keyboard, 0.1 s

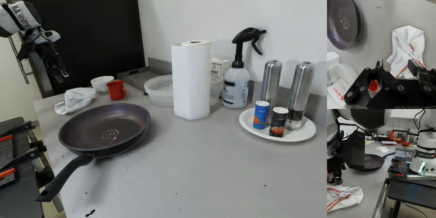R -490 231 877, 42 87 -25, -75 49 45, 61. Camera 384, -4 44 90, 100 8 0

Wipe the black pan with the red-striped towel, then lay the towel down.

> a3 f5 w9
